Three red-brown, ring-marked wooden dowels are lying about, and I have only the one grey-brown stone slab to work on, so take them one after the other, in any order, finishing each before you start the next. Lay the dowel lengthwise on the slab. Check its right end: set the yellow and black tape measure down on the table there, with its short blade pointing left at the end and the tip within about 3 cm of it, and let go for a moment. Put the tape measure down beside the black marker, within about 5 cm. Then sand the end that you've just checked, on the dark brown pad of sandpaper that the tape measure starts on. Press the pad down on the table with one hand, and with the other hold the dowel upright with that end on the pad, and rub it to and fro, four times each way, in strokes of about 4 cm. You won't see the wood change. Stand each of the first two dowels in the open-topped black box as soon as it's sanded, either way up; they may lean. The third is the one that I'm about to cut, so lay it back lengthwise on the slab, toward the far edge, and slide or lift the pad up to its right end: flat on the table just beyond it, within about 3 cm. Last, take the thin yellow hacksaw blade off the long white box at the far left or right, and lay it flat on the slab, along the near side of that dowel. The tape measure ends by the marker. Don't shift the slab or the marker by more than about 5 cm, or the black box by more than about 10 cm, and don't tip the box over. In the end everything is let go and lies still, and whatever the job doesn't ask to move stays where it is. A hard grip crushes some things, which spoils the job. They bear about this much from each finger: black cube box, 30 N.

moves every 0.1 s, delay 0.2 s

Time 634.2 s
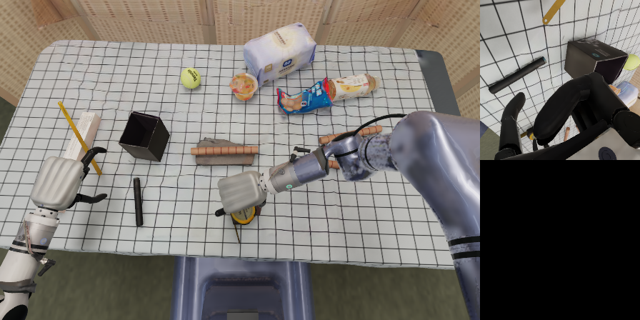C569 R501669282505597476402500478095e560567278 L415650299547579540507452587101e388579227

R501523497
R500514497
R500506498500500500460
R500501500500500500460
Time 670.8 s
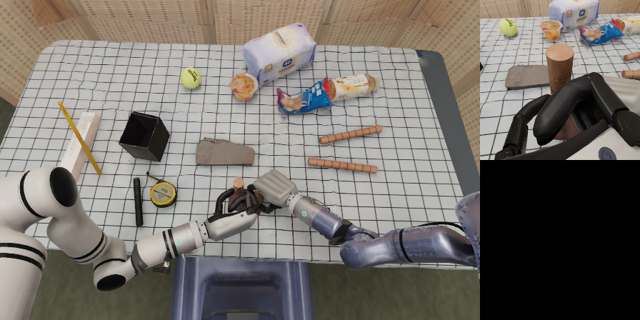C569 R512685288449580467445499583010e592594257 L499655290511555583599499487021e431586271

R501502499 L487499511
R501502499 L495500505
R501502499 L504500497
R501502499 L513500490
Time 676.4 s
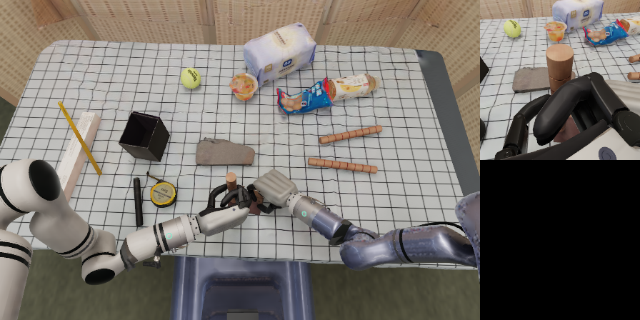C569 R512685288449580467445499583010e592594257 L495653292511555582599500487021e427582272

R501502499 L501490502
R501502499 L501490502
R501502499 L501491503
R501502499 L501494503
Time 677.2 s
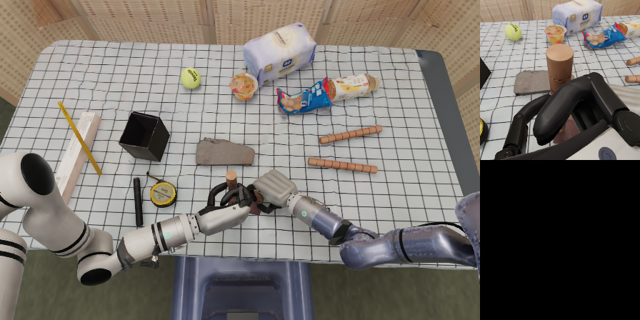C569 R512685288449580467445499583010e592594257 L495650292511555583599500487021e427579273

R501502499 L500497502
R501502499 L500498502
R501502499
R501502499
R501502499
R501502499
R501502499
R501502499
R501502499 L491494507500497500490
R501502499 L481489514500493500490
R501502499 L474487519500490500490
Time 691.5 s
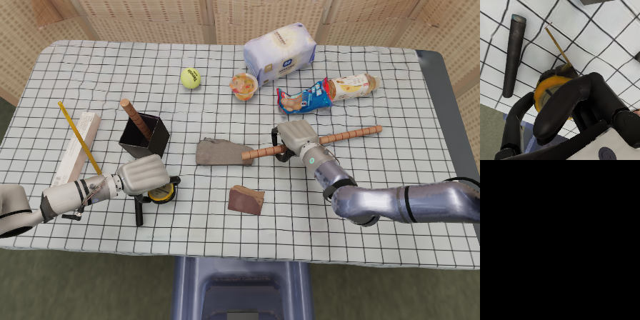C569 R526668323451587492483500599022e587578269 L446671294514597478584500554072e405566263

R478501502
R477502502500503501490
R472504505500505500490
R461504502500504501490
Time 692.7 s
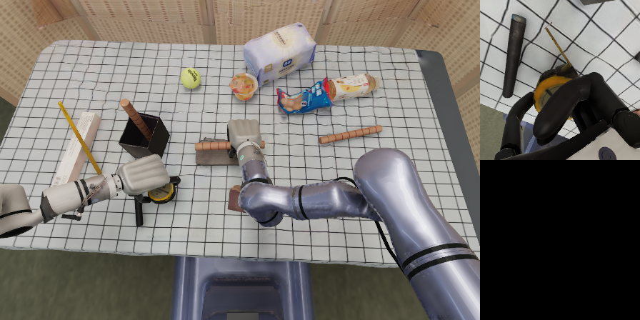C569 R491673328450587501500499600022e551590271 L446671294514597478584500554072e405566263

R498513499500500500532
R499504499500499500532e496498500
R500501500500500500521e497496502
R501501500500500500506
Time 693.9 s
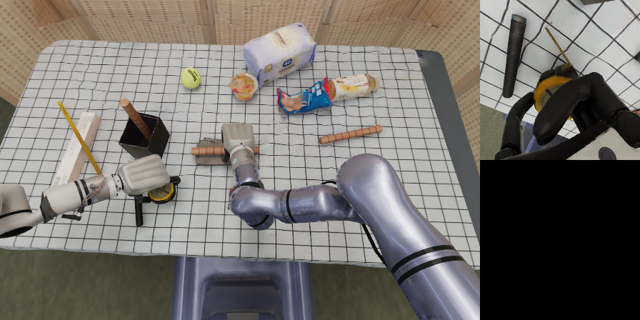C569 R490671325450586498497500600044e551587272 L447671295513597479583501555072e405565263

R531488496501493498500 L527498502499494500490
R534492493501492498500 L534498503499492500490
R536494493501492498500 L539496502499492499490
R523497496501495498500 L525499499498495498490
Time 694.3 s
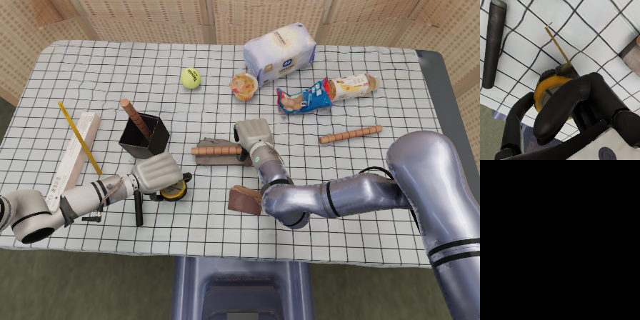C569 R503666323453588494486499599044e565580275 L458671297515597481578500563072e406564265

R522497496501495498500 L526499498498495498490
R527495492500493499500 L531499502499493500490
R537495493501493498500 L542497500498493498490
R524497495501495498500 L529498498499495498490
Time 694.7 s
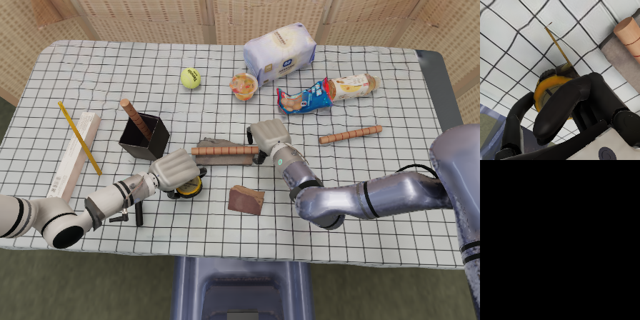C569 R514664320455589490477499597044e576575274 L469670299516597483572500570072e409566266

R523499494500495498500 L529498498499495498490
R527498492500493499500 L533498501499493500490
R536499492501493498500 L542496501499493498490
R523499494501495498500 L530498498499496498490
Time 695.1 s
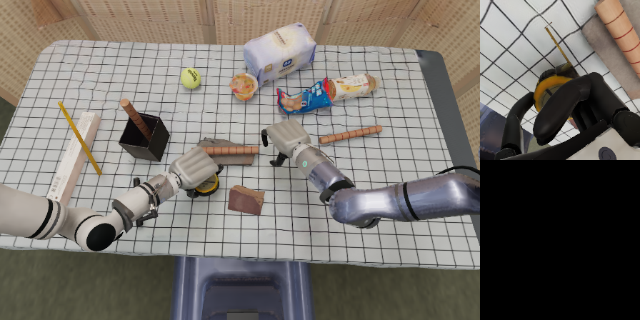C569 R523663318458590488469498595044e586571271 L478670300517597484566501575072e414569269

R523500493500498497500 L529499499499496499490
R528500491500499497500 L533499502499493500490
R536501491501501496500 L542496502500493498490
R523500493 L529498499499496499490
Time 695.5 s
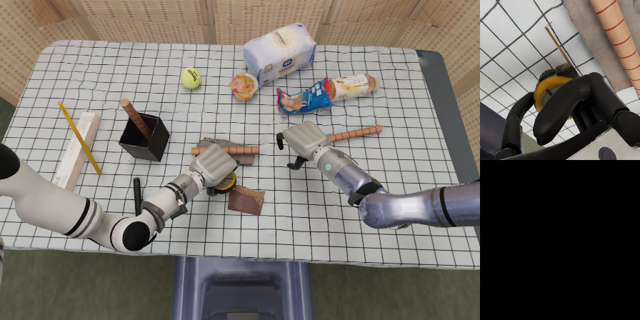C569 R536663315462592487463499593044e595568266 L492669302520597485557501582072e425573274

R522501494501501497500 L528499500499498499490
R528501493501500497500 L532500505
R535502491500501496500 L540498504500499499490
R524502494500500497500 L527499501
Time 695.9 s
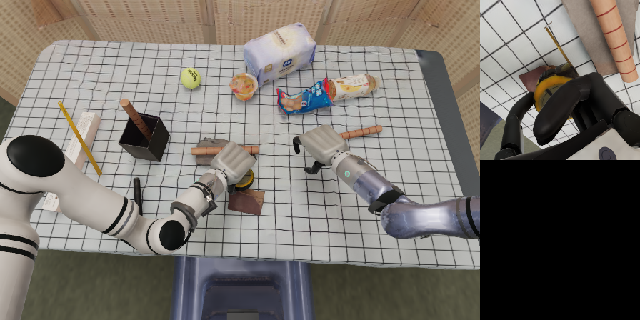C569 R546663312466593488464499593044e601566261 L504668303521597486553501585072e436576276

R521502493501500498500 L527500502500502499490
R528503492501500497500 L531501507500504500490
R535504492501501496500 L539500507500505500490
R523502495501500497500 L527500503500503500490
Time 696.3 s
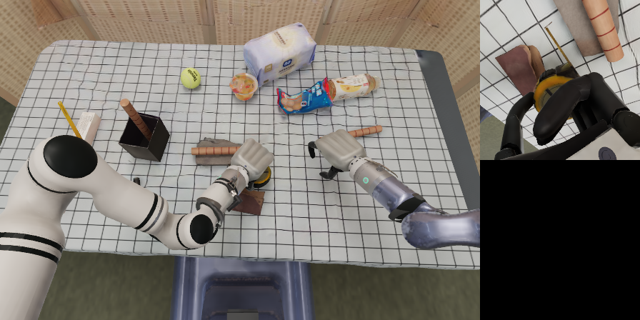C569 R557664309470595489464499593044e605564257 L516668306521597486553501585072e446577277

R517501495500500498500 L526501503500504499490
R517501496500500498500 L531503506500505500490
R521502495500501497500 L537501507500505500490
R514501496 L526501503500503500490
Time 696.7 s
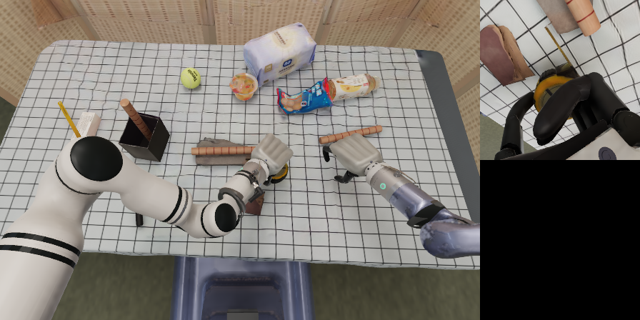C569 R565665307473596490464500593044e608563253 L528669310520597485557500582072e454578277

R507500499 L514509507
R502500501 L507516511
L506515510500502500490
L506513507
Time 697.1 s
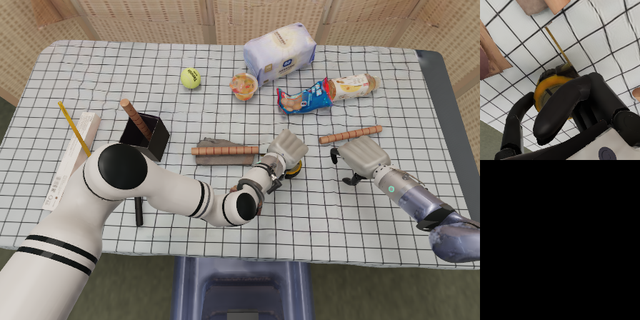C569 R569665306475596490464500593044e609562252 L534671313520597485559500581072e460579275

L504510505
L502509502
L501509500
L500509499
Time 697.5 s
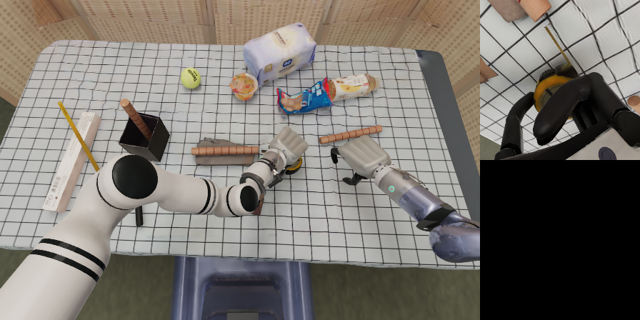C569 R569665307475596490464500593044e609562252 L536676317520597485560500580072e462583273

L500508500
L500507500
L500507500
L500507499
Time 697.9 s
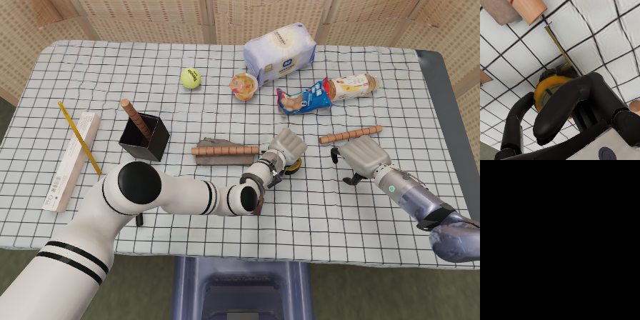C569 R569665307475596490465500593044e609562252 L536678317520597485560500580072e463586272

L500504498500501500534
L500502498500501500534e504498500
L501501498499501500523e504497500
L500501499500501501506
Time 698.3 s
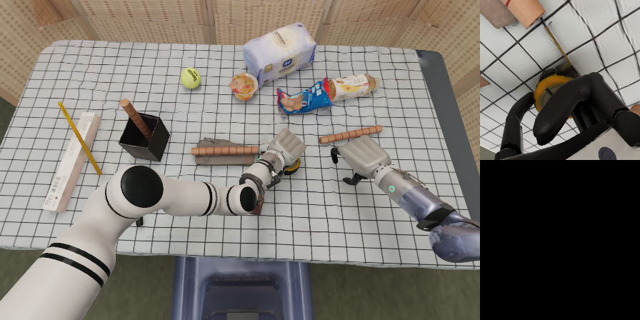C569 R569665307475596490465500593044e609562252 L536680318521597484560500580082e463587271

hold
hold
L501501498
L501501498
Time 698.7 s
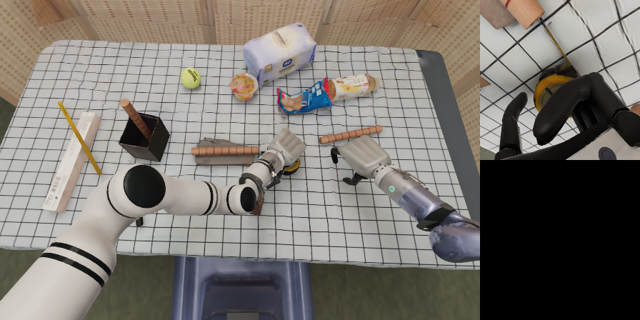C569 R569665307475596490465500593044e609562252 L536680318520597485560500580095e464586271

hold
hold
hold
hold
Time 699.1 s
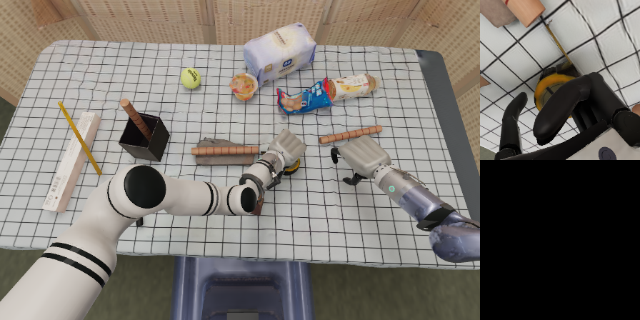C569 R569665307475596490465500594044e609562252 L536680317520597484561501580095e464586271

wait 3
L500500500500500500460
L500500500500500500460
L500500500500500500460
L500500500500500500460
L500500500500500500460
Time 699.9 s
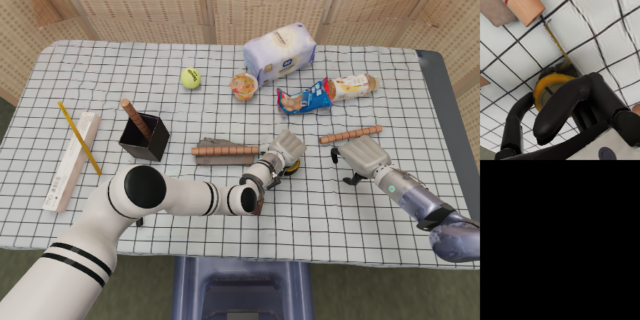C569 R569665307475596490465500594044e609562252 L536680317520597484561501580071e464586271

L500500500500500500460
L501487494
L503474488
L490469484501498499490
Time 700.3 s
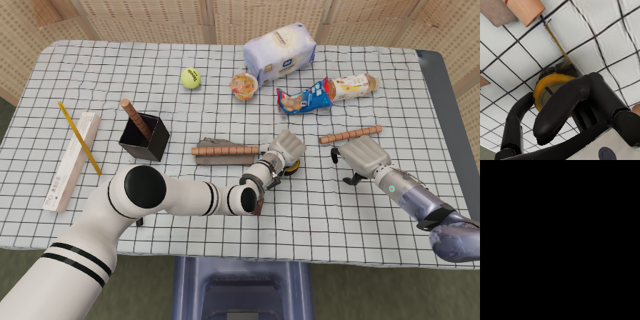C569 R569665307475596490465500594044e609562252 L536679315519597483561501579071e463584272

L475469481501496499490
L466482485500496500490
L464492493501495500490
L463497495501495500490
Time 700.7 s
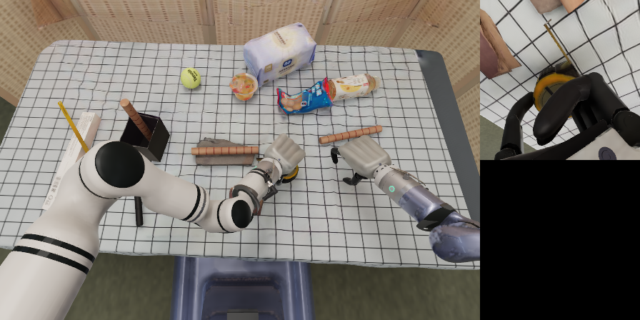C569 R569665307475596490465500594044e609562252 L530669308520597484559501581071e458577276

L476498496
L476498498501497500490
L470497496501496499490
L463499495500496500490
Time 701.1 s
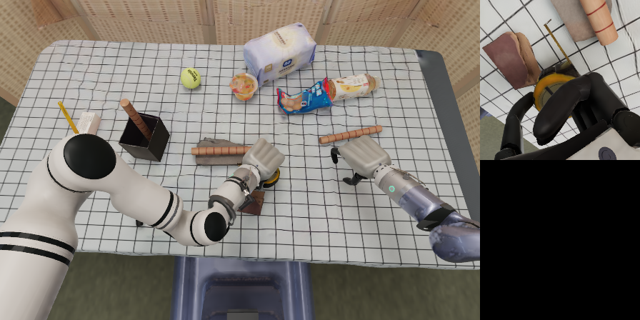C569 R569665307475596490465500594044e609562252 L517668305521597486554501584071e448576277

L475498498
L476498498501501500490
L470498496501505499490
L462501496500505500490
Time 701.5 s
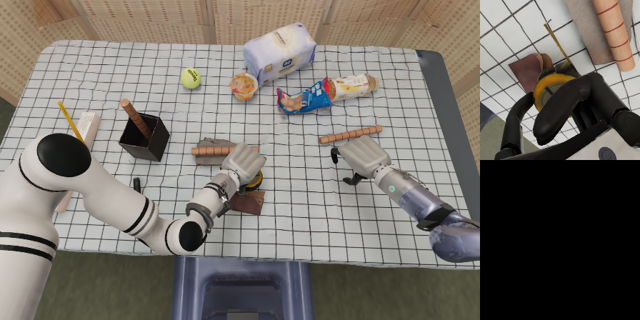C569 R569665307475596490465500594044e609562252 L506668302521597486552501585071e440576277

L474499499500503500490
L475499499501505500490
L469500497501508500490
L460502497500507501490
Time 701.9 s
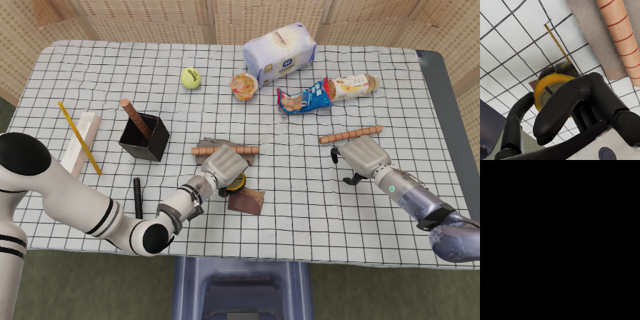C569 R569665307475596490465500594044e609562252 L495669300521597484558501582071e429573275

L473500500501505501490
L473500500501505501490
L469500497500507499490
L459503499501508501490
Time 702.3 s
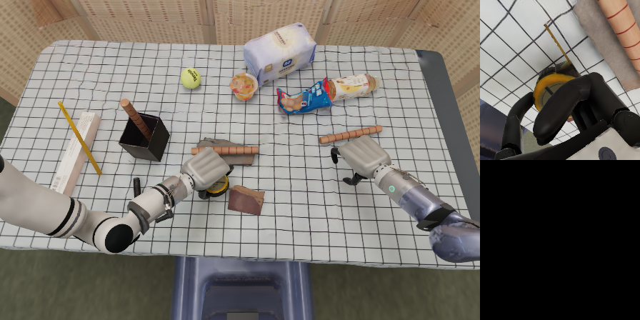C569 R569665307475596490465500594044e609562252 L483669298520596482566500575071e417569271

L471502501502505502490
L472501500502505502490
L470500496500507499490
L460502498501508501490
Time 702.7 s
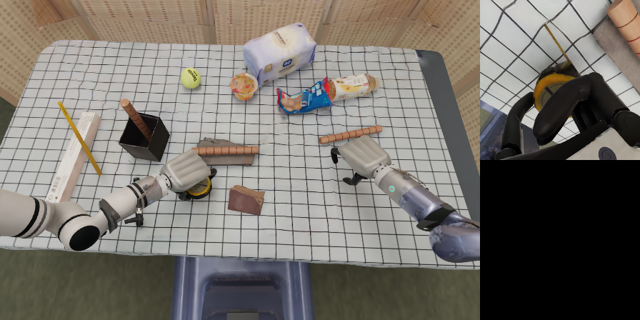C569 R569665307475596490465500594044e609562252 L471670297518596481572501569071e410566267

L473501500502506502490
L474501500502506501490
L470501497501507499490
L463503497501508501490
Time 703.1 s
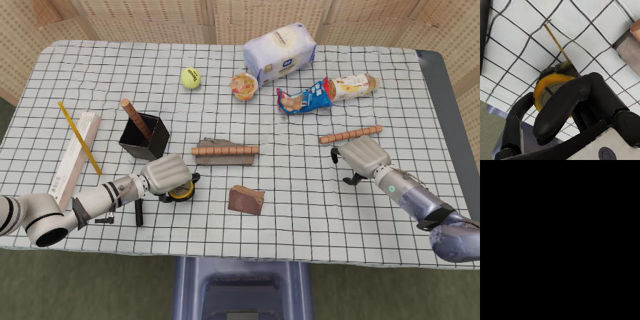C569 R569665307475596490465500594044e609562252 L459671295516596478579500561071e406565265

L472508498501507500490
L480515499501505500490
L490521497
L497522498
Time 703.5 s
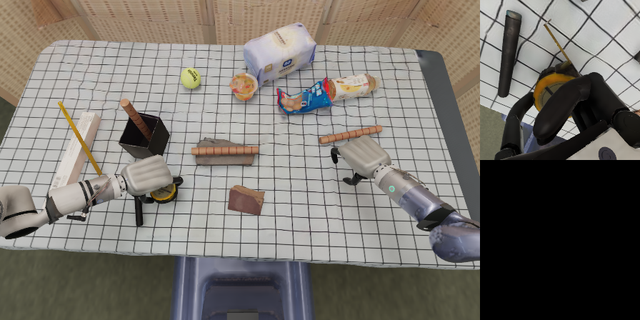C569 R569665307475596490465500594045e609562252 L446675294513597478584501554071e406569263

L501513498500501499534
L501504498500501499534
L501500499500500500524
L500500498500500500506
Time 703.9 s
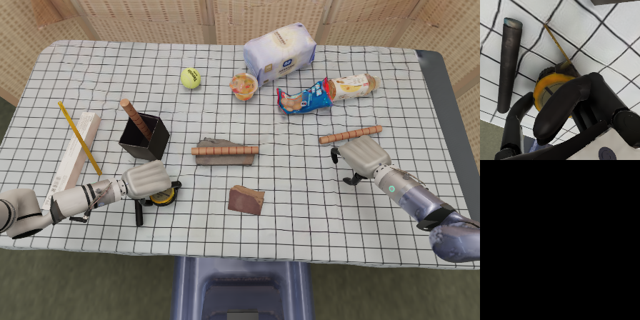C569 R569665307475596490465500594045e609562252 L445680294513597478585500553092e406575262

hold
hold
hold
L500487500
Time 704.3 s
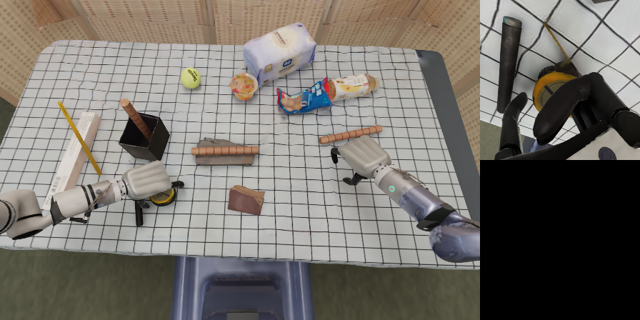C569 R569665307475596490465500594045e609562252 L445680294513597478585500553094e406574262

L500474500
L505471507500495499460
L510475512499490498460
L518486516498486496479
